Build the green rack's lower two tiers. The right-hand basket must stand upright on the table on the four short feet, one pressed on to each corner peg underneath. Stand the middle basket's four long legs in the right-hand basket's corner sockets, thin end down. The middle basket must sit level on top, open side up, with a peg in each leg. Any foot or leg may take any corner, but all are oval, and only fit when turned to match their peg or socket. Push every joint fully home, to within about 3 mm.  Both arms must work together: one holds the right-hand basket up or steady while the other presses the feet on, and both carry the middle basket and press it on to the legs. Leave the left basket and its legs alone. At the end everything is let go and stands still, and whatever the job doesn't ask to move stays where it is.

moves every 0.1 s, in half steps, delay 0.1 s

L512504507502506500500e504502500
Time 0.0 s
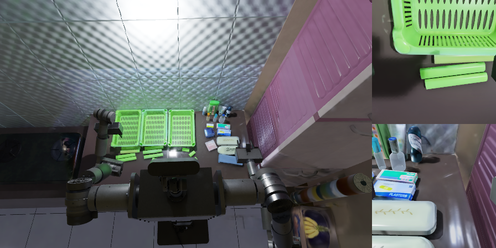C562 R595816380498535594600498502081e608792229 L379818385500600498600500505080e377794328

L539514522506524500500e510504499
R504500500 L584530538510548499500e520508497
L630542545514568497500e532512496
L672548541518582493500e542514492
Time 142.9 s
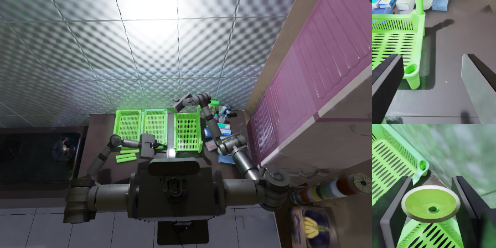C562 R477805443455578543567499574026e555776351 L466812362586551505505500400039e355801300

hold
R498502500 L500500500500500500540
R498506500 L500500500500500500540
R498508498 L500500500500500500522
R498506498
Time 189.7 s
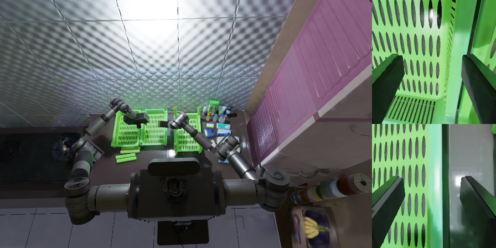C562 R463836419475585547596526504038e551781344 L420834417517597515402518495039e354764348

R494526498
R494528498
R494522498
R494516504
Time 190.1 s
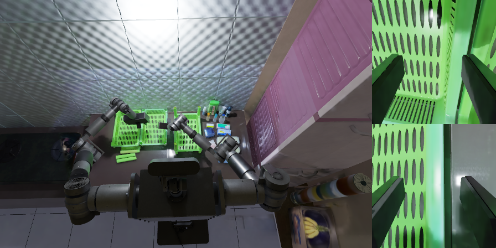C562 R462841419475585547596526504038e549781343 L420834417517597515402518495039e354764348

R494514510
R494514510
R496508504
R498508504
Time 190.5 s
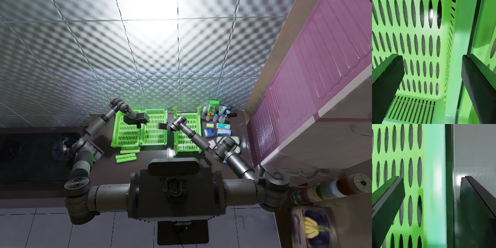C562 R460845420475585546596526504038e547781343 L420834417517597515402518495039e354764348

R498510506
R498506504500500498462
R498502500500500498462
R500500500500498500482
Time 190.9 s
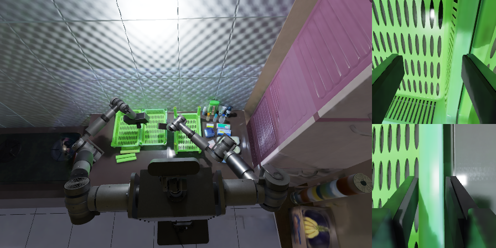C562 R460846421476585546597525504017e546780343 L420834417517597515402518495039e354764348

R500498500500500502485
R502500500500500500485
R500500500500500500485
R504498498
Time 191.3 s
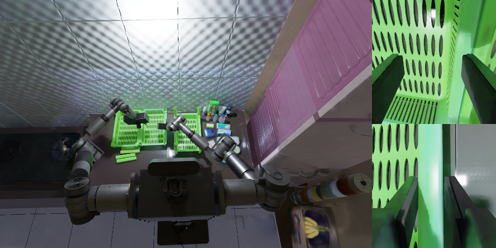C562 R460846421476585546597525504016e546780343 L420834417517597515402518495039e354764348

R510496497
R512496499
R510498501
R510500501
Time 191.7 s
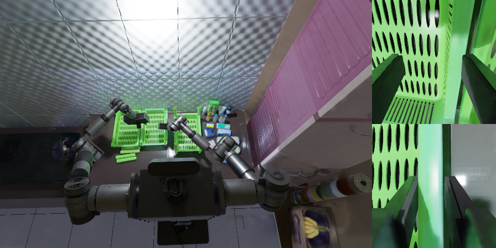C562 R461845421476585546597525504016e548781343 L420834417517597515402518495039e354764348

R508498498
R508498498
R508500498
R508500498
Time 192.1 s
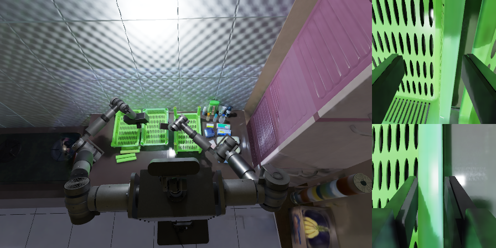C562 R463845421476585546597525504016e550782343 L420834417517597515402518495039e354764348

R506500498
R506498500
R506498500
R506500500
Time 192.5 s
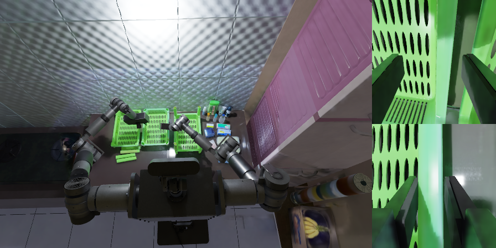C562 R464845420476585546597525504016e551783343 L420834417517597515402518495039e354764348

R506500498
R506500498
R506500500
R506500500
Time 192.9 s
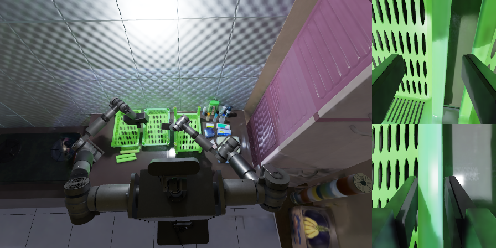C562 R466845420476585546597525504016e552783343 L420834417517597515402518495039e354764348

R506500498
hold
hold
hold
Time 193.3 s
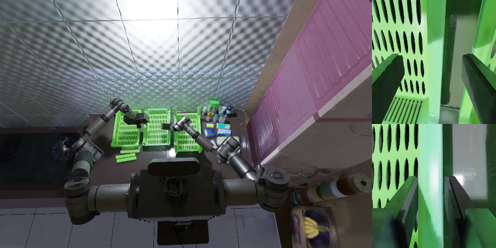C562 R467845420476585546597525504016e553784343 L420834417517597515402518495039e354764348

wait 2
L500512496
L498522494
L498526492
L498518492
L502518496
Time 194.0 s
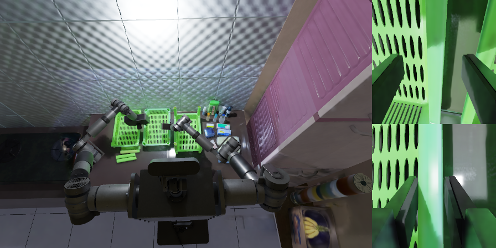C562 R467845420476585546597525504016e553784343 L421837417517597515402518495039e354766347

L504524500
L506528498
L506522498
L506522500
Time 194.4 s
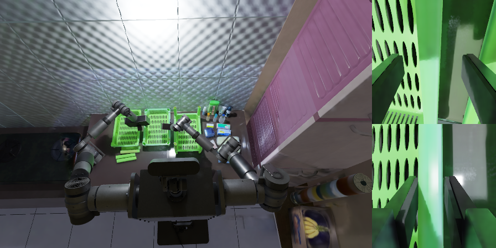C562 R467845420476585546597525504016e553784343 L420842417517597515402518495039e355767346

L506526502
L504520500
L502516500
L502514502
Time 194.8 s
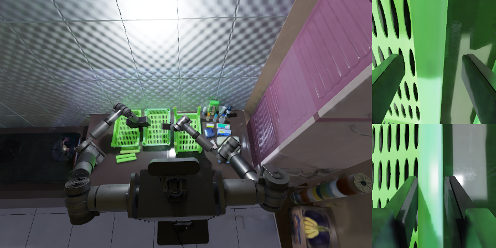C562 R467845420476585546597525504016e553784343 L421846417517597515402518495039e357769346

L502508500500500500462
L502502498500500500462
L502500498500500500482
L500500500500500500485
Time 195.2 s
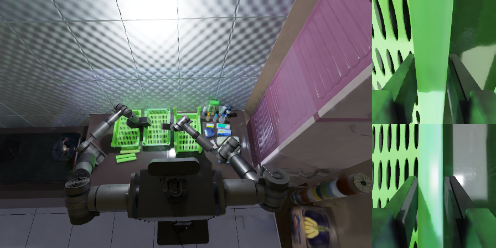C562 R466845420476585546597525504016e553784343 L422848417517597515402518495016e357769346

L500502500500500500485
L500502500500500500485
R500492500 L500492498
R500484498 L500484498
R500466496 L498466496
R500450494 L500450494
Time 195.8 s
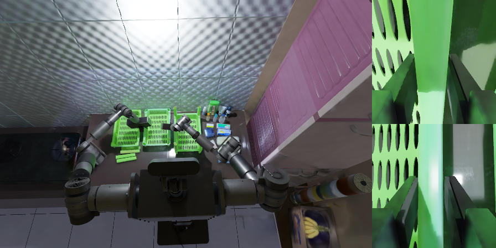C562 R467843419476586546597525504016e554784343 L422846416517597515402518495016e357769346

R500424492 L498426492
R499404490 L501406488
R497394490 L501396490
R499392488 L500394492
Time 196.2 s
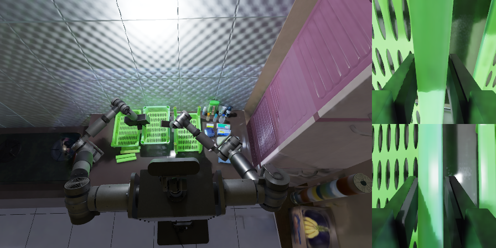C562 R467827416476586545597524504016e554781346 L422830413517597514402518495016e353763348

R503394488 L504394492
R506396490 L506394490
R522408491 L524408491
R539420490 L540422492
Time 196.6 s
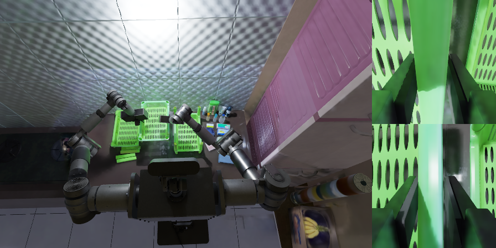C562 R469805413476586545597525504016e553775351 L424808410517597515402518495016e352755351

R538454496 L540454496
R530482500 L534480500
R528494499e508514492 L530492498
R528496499e504514490 L530494498
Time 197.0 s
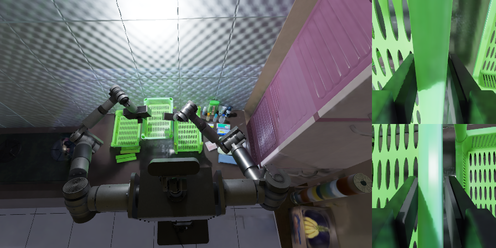C562 R476796412476585546597525505016e557774354 L431799409518597516402518495016e356751355

R524496495 L528494497
R526496497 L530492498e530508509
R528494499 L530494498e532510508
R530498498 L532498498
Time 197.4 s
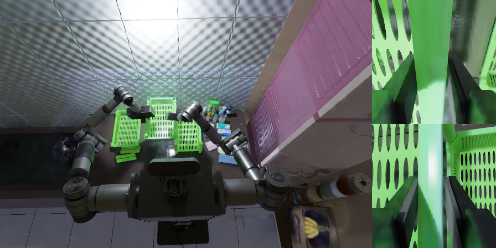C562 R481795411476585546597525504016e559777352 L436798409517597516402518495016e361751357

R530500500498502500490 L530498496
R528500499e508514490 L530500498
R528500499e509516488 L530500498
R526502495 L530498498
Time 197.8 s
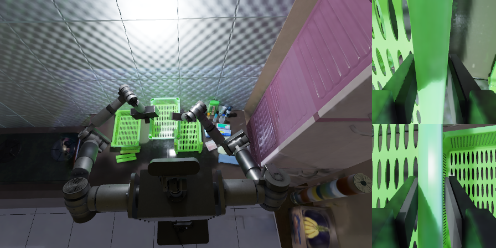C562 R487795410476586545597525504016e563779352 L443798408517597516402518495016e366752359

R528502497 L530500498
R530502500 L530500498e534510506
R520500501 L520500499e528512501
R520500501 L524500497
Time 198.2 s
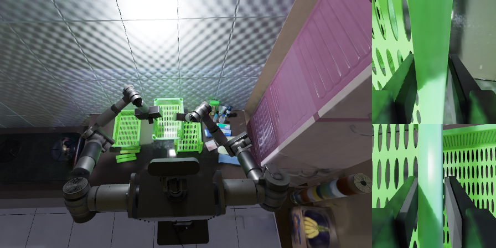C562 R493795410476586545597525504016e566781351 L448798408517597516402518496016e371752360

R526500499 L528500495
R528502497e511514489 L530500496
R528502499e511516487 L530498498
R526502497 L530498498
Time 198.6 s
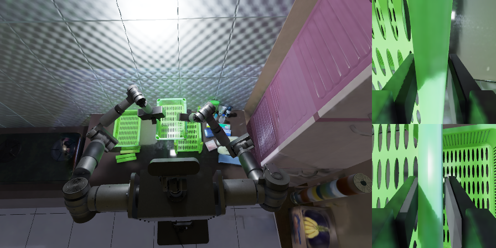C562 R498795409476586545597525504016e569783350 L453798407517597516402518496016e376753361

R528500497 L530500498
R530500500 L530500498e534508502
R520500501 L522498499e528510499
R520500499 L524500495
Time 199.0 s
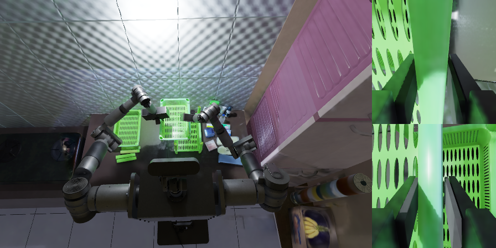C562 R504795409476586545597525504016e573785349 L459797407517597516402518496016e381753362

R526500497 L526500495
R528502499e511512489 L530500498
R528502499e509512488 L530500498500502500490
R526502497 L528500497
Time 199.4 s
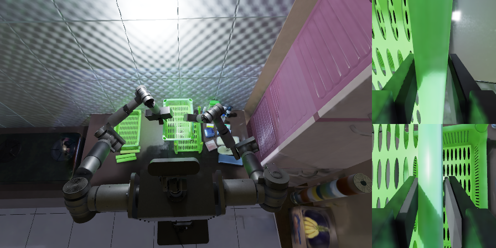C562 R509795409476586545597525504016e576786348 L464798406517597516402518496016e386754362

R526500499 L526498497
R524500499 L524498497
R520500499 L522500497
R512500501 L516500499
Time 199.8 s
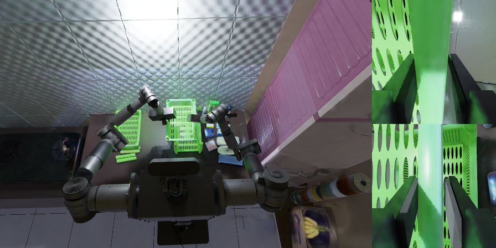C562 R514795408476586545597525504016e579788347 L469798406517597515402518496016e390753363

R512502501 L514500499
R514502499 L514502499
R514502499 L514502499
R512502501 L514502499e520504499
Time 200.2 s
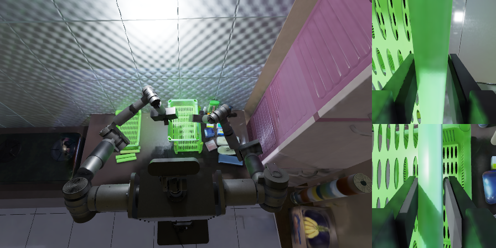C562 R517796408476586545597525504016e581788347 L472798406517597515402518496016e393753363

R512502501 L514502499e518504497
R512502499 L514502497
R510502499 L510502499
R508502500 L510502499
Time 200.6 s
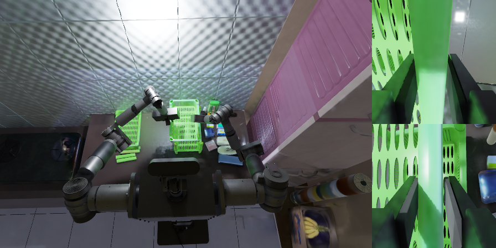C562 R519796408476586545597525504016e583789346 L474798406517597515402518496016e395753363

R508502500 L508502498
R508502500 L508502498
R506502500 L508500498
R504500500 L506500500
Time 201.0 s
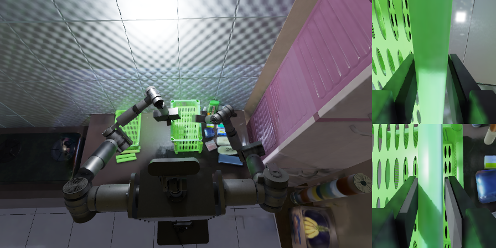C562 R520796408476586545597525504016e584789346 L476799406517597515402518496016e397753363

R504500500 L506500500
R506500500 L506500498
R506502500 L506502498
R504500500 L506502498
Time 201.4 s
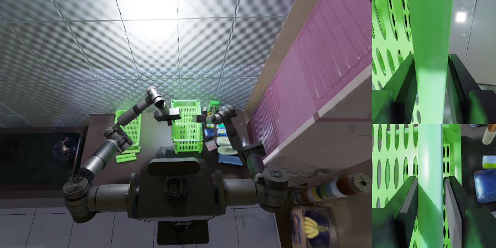C562 R522796408476586545597525504016e585789346 L477799406517597515402518496016e398753363

R504500498 L506500500
R504500500 L506500500
R504502500 L506500498
R504500500 L506502498
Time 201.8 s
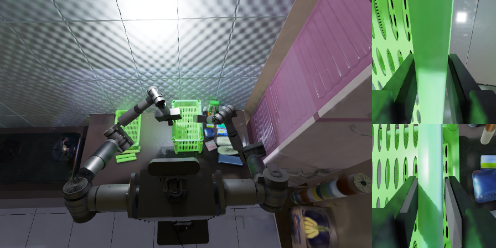C562 R523797408476586545597525504016e585790345 L478799406517597515402518496016e398753363

R506500500 L506502500
R504500500 L504500498
L502500498
hold
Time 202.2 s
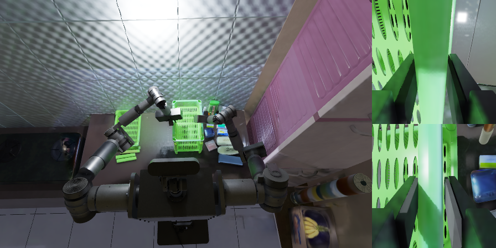C562 R523797408476586545597525504016e586790345 L479799406517597515402518496016e399753363

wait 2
R502502500 L502502500
R502504498 L502504500
R500504498 L502504498
R500504500 L502504498
R502504500 L500504498
R502504498 L502504498
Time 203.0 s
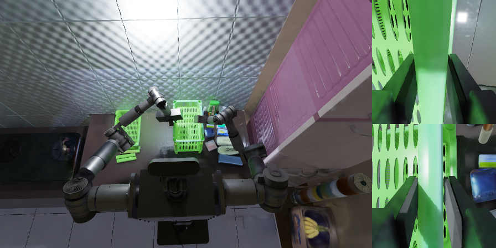C562 R524798407476586545597525504016e587790345 L479800405517597515402518496016e399753362

R502504498 L502506500
R502504498 L500506498
R500504500 L500504498
R500504500 L500504500
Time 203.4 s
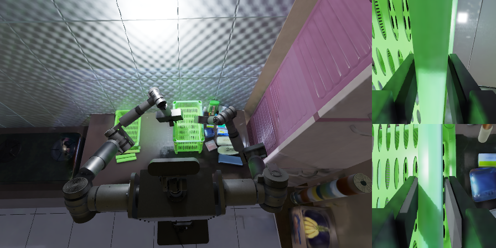C562 R524798407476586545597525504016e587791344 L479801405517597515402518496016e399754362

R500504500 L502504500
R500504500 L500506500
R500506500 L500506500
R502506500 L500506500
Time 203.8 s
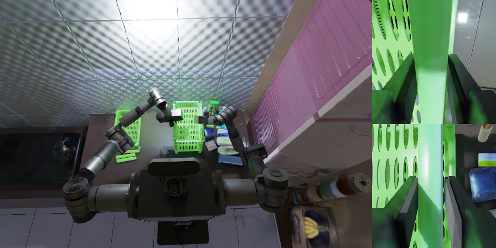C562 R524799407476586545597525504016e587791344 L479801405517597515402518496016e399754362

R502506500 L500506500
R500506500 L500506500
R500506498 L500506500
R500506498 L500504500
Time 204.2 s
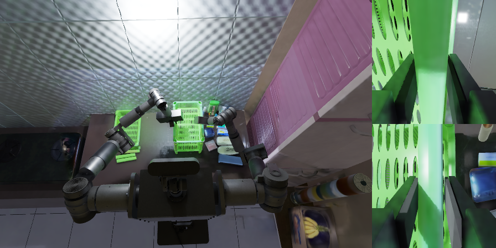C562 R524800407476586545597525504016e588792343 L479802405517597515402518496016e399755362

R500506500 L500504500
R500504500 L500506500
R502504500 L500506500
R502506500 L500506500
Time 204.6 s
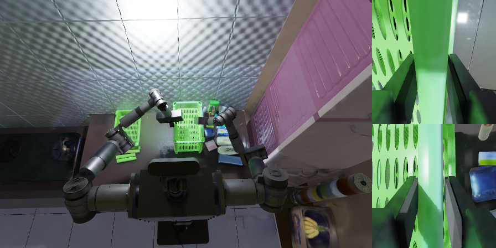C562 R524801407476586545597525503016e588792342 L480803405517597515402518496016e399755362

R500506500 L500504500
R500506500 L500504500
R500504500 L500504502
R500504500 L500506502
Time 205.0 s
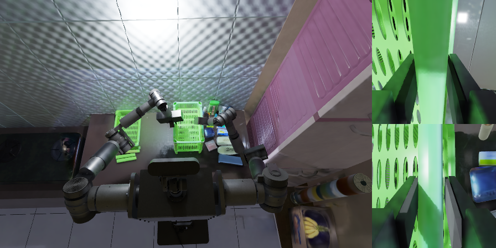C562 R524802407476586545597525503016e588793342 L480804405517597515402518496016e399756361

R502506500 L500506500
R502506500 L500506500
R500506500 L502504500
hold
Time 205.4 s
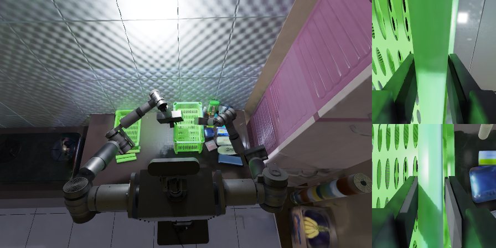C562 R524803407476586545597525503016e589793341 L480805405517597515402518496016e399756361

hold
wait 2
R500500500500502498490 L498502500
R498500500 L496504500500502500490
hold
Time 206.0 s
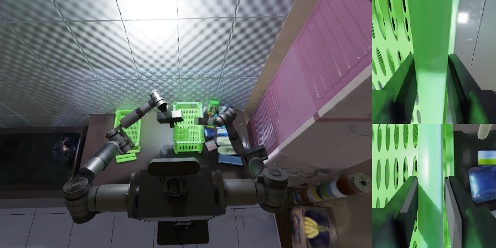C562 R524803407477586545597524503016e588793341 L480805405517597515402518496016e399756361

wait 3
R500502500
R500504500502500502490 L500502500502500500490
R500504500
R500506498 L500502498502500502490
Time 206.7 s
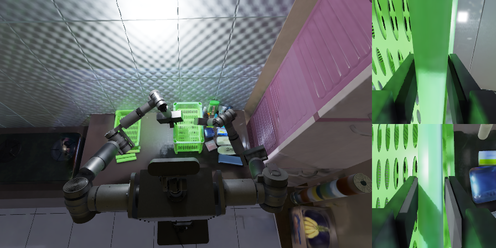C562 R524804407477586546597525503016e589794341 L479806405517597516402518497016e399756361

R500506500502500502490
R500506500 L500502500
R500508498 L498502500502500502490
R500506500502500502490 L498502500
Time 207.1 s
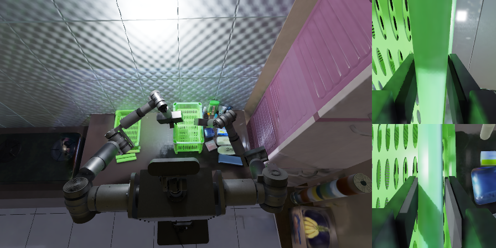C562 R524805407476585547597526503016e589795339 L479806405516597517402517497016e399757361

R500504498
R502504498
hold
hold
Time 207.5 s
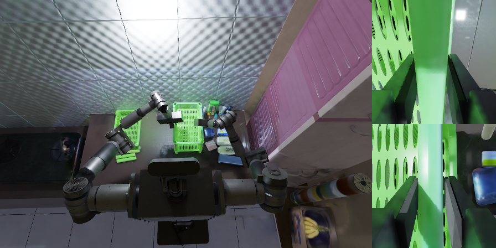C562 R524805407475584547596527503016e590795338 L479806405516597517401516497016e399757361

hold
R500498500 L500502500
R500496500500500496490 L500502500502500498490
R498496500
R496494500502500498490 L498502500502500496490
R498496500
R500496500 L498502496
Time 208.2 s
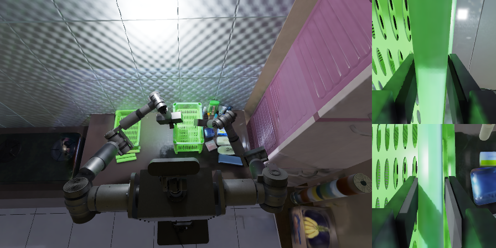C562 R524805407477585548597525504016e589795339 L479807405517597518402518497016e398758361

R500498500500498498490 L500500496500498500490
L500502498
hold
hold
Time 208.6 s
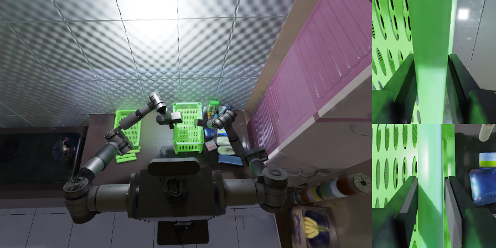C562 R524804407477585548597524504016e589794340 L479807405518597519402519496016e397758360

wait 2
L500502500500500498490
R500498500500500498490 L500504500500500496490
R498498500500500496490 L500504500500500496490
R498498502 L500504500500500496490
R498498502500500496490 L500506500500500496490
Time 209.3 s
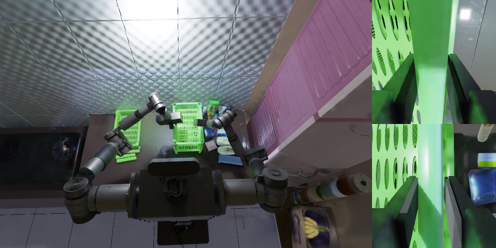C562 R524804407478585548597522504016e589794340 L479807405519596519402520496016e397759360

R500498500500500494490 L498506500500500496490
L498506500500500496490
hold
hold
